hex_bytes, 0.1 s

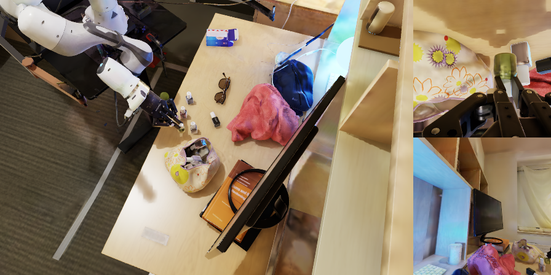R -119 1060 597, 72 61 -34, 43 -1 90, 15. Camera 1138, -1 89 45, 100 1 0

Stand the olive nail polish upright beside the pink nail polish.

800800800800800800FEF
